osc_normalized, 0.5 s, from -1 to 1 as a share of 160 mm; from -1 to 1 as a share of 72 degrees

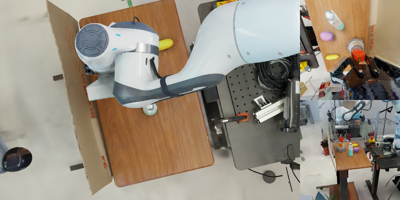R 669 -75 144, -1 2 -100, 100 0 -1, 40. Camera 590 105 1156, -1 -7 -100, -98 18 0

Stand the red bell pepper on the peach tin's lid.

[0.005, 0.003, 0.008, 0.000, 0.000, 0.000, 0.98]
